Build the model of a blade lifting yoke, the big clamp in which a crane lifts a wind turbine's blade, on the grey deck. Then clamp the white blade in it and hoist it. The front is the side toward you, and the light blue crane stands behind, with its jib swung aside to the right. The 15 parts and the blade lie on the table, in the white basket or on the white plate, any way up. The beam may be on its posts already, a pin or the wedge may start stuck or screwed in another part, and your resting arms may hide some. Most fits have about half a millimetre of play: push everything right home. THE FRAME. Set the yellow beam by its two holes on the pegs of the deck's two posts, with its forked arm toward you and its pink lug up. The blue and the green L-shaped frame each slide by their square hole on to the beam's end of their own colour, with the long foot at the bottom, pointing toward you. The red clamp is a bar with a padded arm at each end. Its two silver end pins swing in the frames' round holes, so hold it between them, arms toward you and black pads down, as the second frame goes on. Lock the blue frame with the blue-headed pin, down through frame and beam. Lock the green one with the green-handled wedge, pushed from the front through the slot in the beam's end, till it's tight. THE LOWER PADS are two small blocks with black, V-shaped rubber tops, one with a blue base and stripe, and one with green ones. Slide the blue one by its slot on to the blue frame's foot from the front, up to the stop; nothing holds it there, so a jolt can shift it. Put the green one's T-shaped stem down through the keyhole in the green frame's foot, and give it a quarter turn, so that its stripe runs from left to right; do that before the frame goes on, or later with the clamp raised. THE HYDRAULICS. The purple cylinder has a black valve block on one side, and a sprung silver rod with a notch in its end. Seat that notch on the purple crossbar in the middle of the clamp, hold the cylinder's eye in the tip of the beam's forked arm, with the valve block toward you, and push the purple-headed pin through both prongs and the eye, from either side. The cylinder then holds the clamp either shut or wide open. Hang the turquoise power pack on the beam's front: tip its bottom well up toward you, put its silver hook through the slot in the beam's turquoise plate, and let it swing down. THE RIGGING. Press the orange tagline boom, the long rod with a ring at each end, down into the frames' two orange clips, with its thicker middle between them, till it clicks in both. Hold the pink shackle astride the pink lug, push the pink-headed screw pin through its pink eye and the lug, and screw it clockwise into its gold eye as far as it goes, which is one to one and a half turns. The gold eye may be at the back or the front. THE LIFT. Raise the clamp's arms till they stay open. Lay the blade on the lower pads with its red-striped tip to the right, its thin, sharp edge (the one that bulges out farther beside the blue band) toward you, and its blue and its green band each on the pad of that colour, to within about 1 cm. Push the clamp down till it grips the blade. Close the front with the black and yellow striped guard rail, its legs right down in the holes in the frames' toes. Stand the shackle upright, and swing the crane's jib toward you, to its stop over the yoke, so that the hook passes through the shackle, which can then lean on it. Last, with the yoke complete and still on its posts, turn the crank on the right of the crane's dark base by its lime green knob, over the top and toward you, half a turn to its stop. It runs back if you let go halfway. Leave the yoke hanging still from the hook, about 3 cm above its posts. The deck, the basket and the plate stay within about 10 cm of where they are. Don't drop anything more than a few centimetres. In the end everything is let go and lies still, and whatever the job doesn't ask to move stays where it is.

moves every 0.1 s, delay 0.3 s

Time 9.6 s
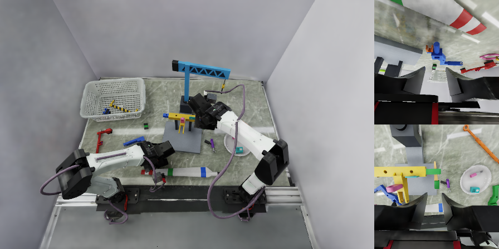C560 R527694360504584555599503488042 L464722335490594534408504461060

R506519502497498497500 L496515504
R506518502497499498500 L495515505
R507519502497499498500 L494516504
R506518501496499498500 L493515503
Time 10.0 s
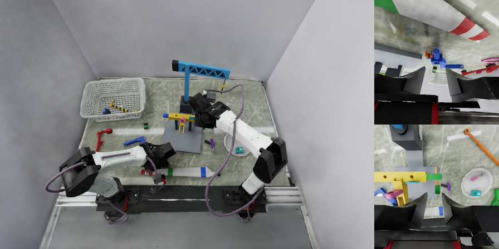C560 R527696363504583556599503489042 L464727336489594533408503462060

R506519500496499497500 L494514502500499501500
R506519500496499498500 L493514502
R506518498496499498500 L493513501
R506516497496499498500 L492512501
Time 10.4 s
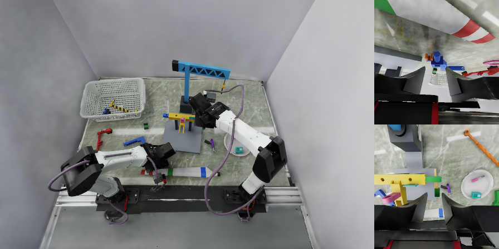C560 R527698365505583556599502488042 L464729336489594534408503462060

R505514496496499498500 L494509501
R505513496496499498500 L494508500
R505513496496499498500 L493508500
R505512495496499498500 L493508500
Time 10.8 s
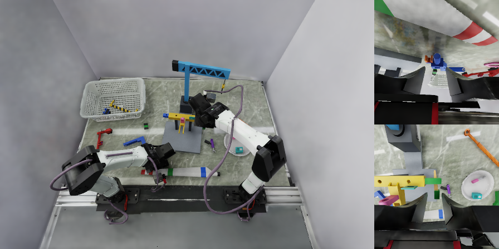C560 R528700366505583556599502488042 L464730337489593534408503461060

R505511496496499499500 L494507500
R503507497497499499500 L497504500
R501503498
R498501498
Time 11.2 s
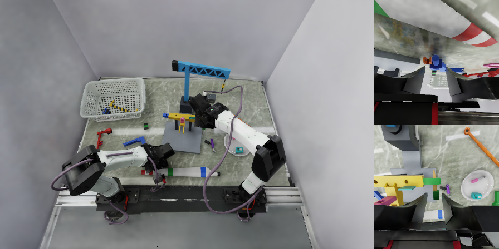C560 R528701365506583555599500488042 L462732337488594533408503461060

R498500498
R499500498
hold
hold
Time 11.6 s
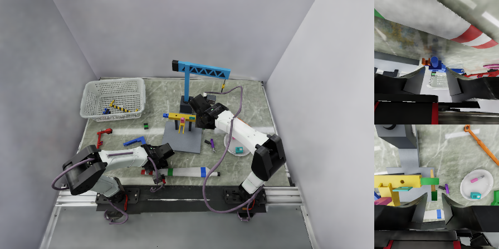C560 R529703365506584553599499489042 L462733337488593534408503461060

R500500499500500500460 L499500500499500501460
R500500499500500500460 L499500500499500501460
R500500499500500500473 L499500500500500501460
R500500499500500500486 L500500499500500500469
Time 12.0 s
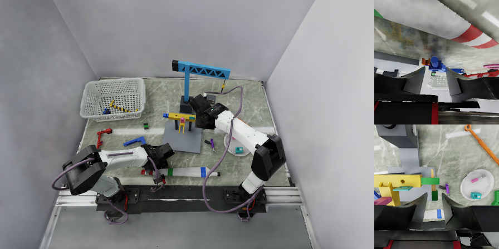C560 R529703365506584553599500489035 L462733337488593534408503461054

R500500499500500500485 L500500499500500500469
R500500499500500500485 L500500499500500500469
hold
hold
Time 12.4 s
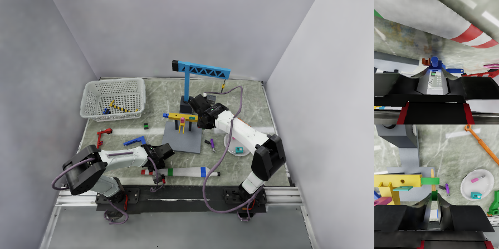C560 R529703365506584553599500489015 L462733337488593534408502461031

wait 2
R500499497 L499496499499500501490
R499499493 L498493498
R499499489 L498488498
R499499484 L500482499
R499498478 L502477501
R498498474 L506474503
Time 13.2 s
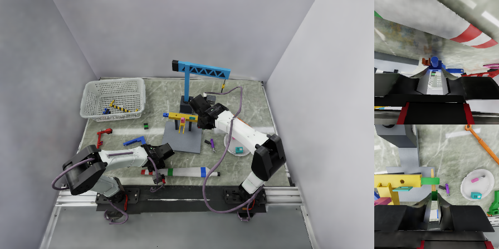C560 R529703365506585553599500489015 L462733337487593533408501461031

R499497478 L507478504502500497490
R500497481 L506481503
R500498483 L504483502
R500498483 L505482503
